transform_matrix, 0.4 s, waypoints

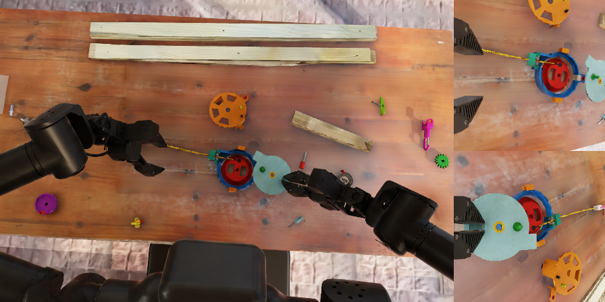R 305 -184 79, 24 59 -77, 92 -39 0, 9. L 340 174 126, -1 -42 -91, -100 0 0, 59. Camera 141 -22 1122, 22 2 -97, 7 -100 0
right matrix: 0.300 0.922 0.244 0.305 0.710 -0.387 0.588 -0.184 0.637 -0.004 -0.771 0.079; gripper: 0.009
left matrix: -0.002 -1.000 -0.006 0.340 -0.909 0.005 -0.417 0.174 0.417 0.005 -0.909 0.126; gripper: 0.059

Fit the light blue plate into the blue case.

right matrix: 0.090 0.991 0.100 0.334 0.726 -0.134 0.674 -0.076 0.681 0.012 -0.732 0.081; gripper: 0.000
left matrix: -0.005 -1.000 -0.007 0.340 -0.909 0.007 -0.417 0.173 0.417 0.005 -0.909 0.125; gripper: 0.060
